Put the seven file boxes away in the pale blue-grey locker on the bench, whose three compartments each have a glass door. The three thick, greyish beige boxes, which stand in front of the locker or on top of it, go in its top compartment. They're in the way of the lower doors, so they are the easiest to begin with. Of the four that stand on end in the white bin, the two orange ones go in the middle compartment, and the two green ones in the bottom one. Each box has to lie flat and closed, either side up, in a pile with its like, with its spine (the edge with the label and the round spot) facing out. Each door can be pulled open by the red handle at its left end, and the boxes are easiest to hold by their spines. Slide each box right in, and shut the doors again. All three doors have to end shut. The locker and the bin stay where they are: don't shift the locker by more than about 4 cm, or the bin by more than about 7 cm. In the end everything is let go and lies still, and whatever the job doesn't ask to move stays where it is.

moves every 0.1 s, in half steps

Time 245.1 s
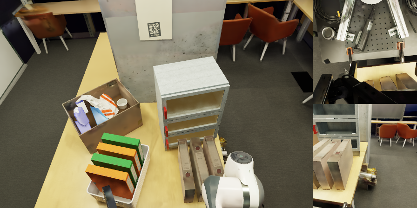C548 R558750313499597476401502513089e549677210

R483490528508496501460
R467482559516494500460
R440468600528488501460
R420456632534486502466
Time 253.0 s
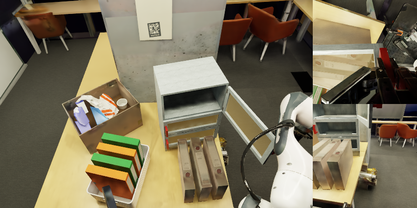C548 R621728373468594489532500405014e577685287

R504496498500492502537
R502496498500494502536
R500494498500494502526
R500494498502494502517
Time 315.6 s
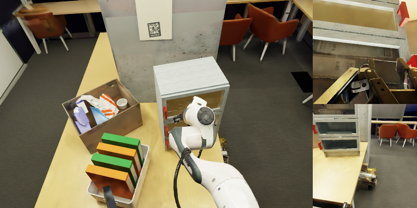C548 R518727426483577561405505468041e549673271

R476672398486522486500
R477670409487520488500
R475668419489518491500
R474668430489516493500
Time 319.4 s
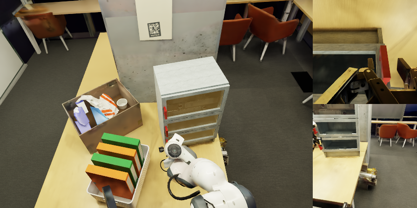C548 R499805429493584554401502484042e543694304

R483522558
R487518541
R489514529500498504460
R489512523498498504460
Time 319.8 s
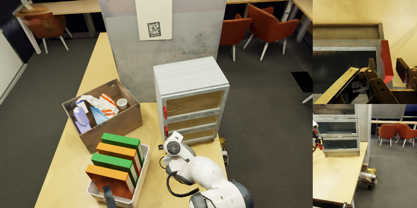C548 R499806433493584554401502484034e543697307

R492512517498498504461
R492512515498498504471
R496512504494494501481
R505512495490492501487
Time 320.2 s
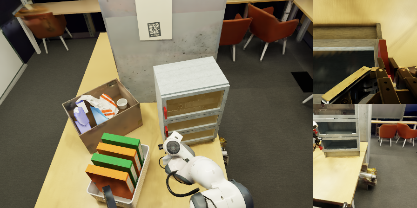C548 R498806432492584553401501483013e543697307

R514512465478482497487
R523514438468474494487
R543514394455462489490
R561514358444454483490
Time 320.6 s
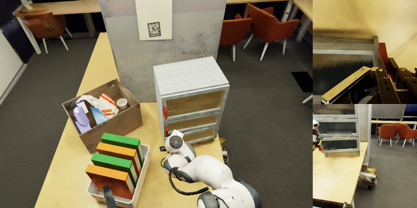C548 R500806425489591539404501471013e550695305

R586512333442446479490
R604512321443440475490
R621510325452438476490
R633510332462438479490
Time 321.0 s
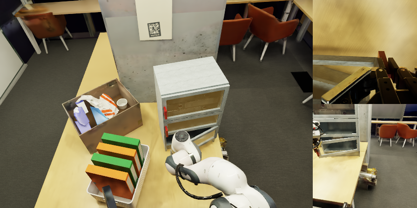C548 R512806402495599511416502445013e558687297

R645510346474438485490
R656510355483438490490
R669508367491438495490
R680508378496438498490
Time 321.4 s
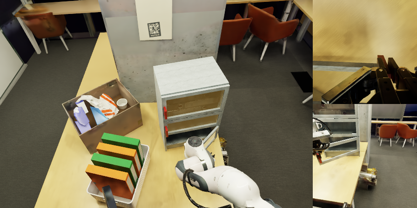C548 R532806382499600500438499422013e560679284

R685508397500438500490
R685508413504440502490
R685508433505440505490
R683508449505442505490
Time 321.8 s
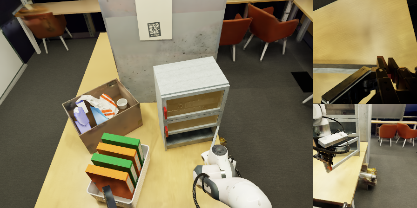C548 R560806368501600498465498406013e560674272

R681506467505442507490
R678506479505442507490
R674506496503442506490
R672506506501440506490
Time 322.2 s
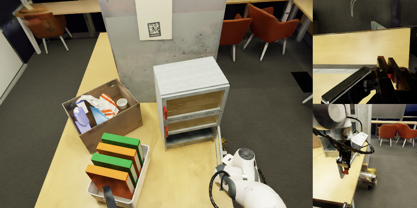C548 R588806365501600500494500400013e565674270

R669506520499440506490
R670506530497440506490
R653506536496446504490e603544534
R636506538496452504490e599548532
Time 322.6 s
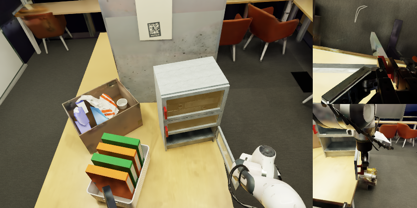C548 R611806368500600501520500402013e575677274

R607506535496462504490
R585506530497470506490
R554504520497480506490
R533504512497486506490
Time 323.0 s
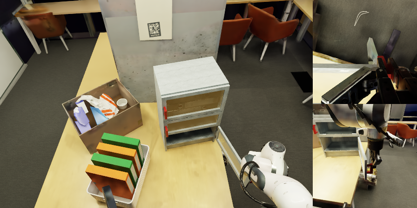C548 R622806372500600500532500405013e583681276

R519502506497490506537
R514502504498492504537
R514502504500494504536
R511500513504496504527
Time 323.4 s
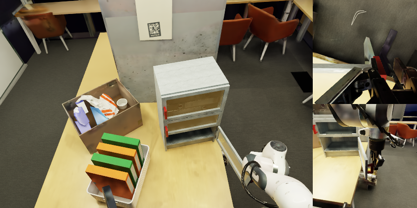C548 R623807371500600497534498406032e583682277

R508500517504496504518
R504500519504496504509
R500502516
R499504512
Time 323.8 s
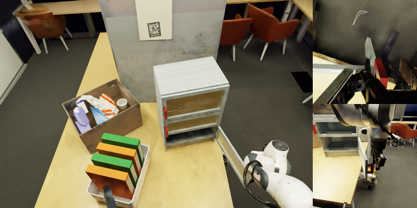C548 R624806372499600499536499407051e585683277

R497502506
hold
hold
hold
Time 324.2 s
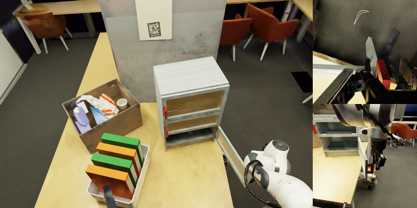C548 R624807373498600499536500407051e586683277

hold
hold
hold
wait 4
R514468504
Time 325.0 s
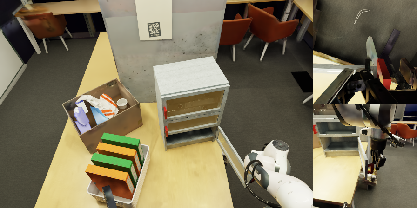C548 R624807373498600499536500407051e586683277

R525440509
R508404535502518500492
R483382560504534502492
R434392581505552507494
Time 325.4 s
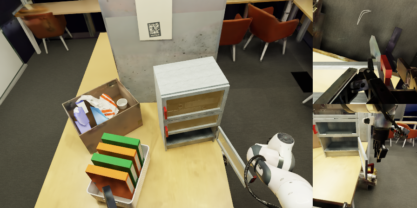C548 R624794378496600501527502404042e583682276

R398412593505564507500
R368444593505570509500
R356466590507572511500
R351484581509574511500
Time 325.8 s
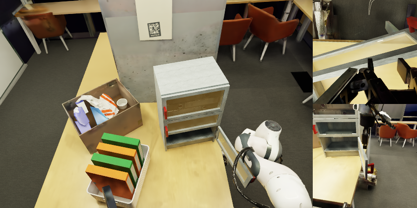C548 R604783392491599506495506400042e578680278

R354492577511574509500
R353498571515572510500
R349502565517572508500
R347502554519572508500
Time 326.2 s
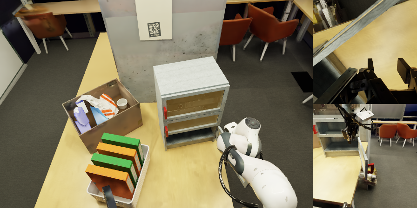C548 R580782404488598516461510408042e572680281

R346498546521570509500
R343492536523570511500
R342488528523568513500
R341480517524566515500
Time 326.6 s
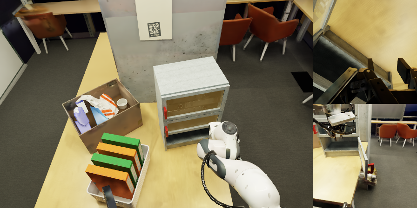C548 R554781411488595529433514427042e564678281

R342474511524566515500
R345466502526564517500
R347460496526562519500
R352452491526558521500
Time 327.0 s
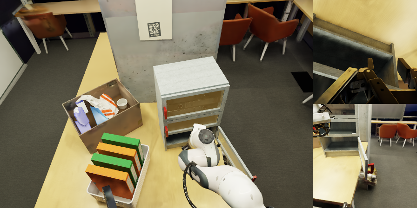C548 R527776413489590543413512453042e556676279

R355444487523556525500
R366444494521548525500
R379446504517544524500
R414464516514532518500
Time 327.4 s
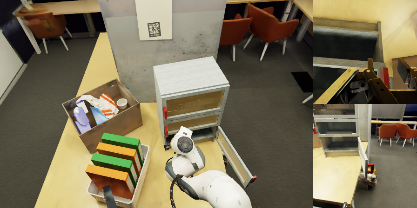C548 R506768412490585552403504475042e550674276

R442480531511522513500
R472492531507512507500
R487502529505506505500
R491508523
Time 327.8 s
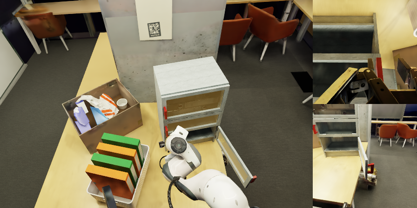C548 R502765414491583555402501482042e549675276

R490510517
R488508515
R488508513
R489506511
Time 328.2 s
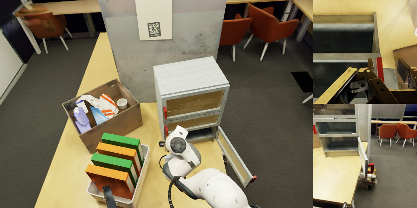C548 R501765415491582556402501483042e549675278

R493504509
R495502505
hold
hold
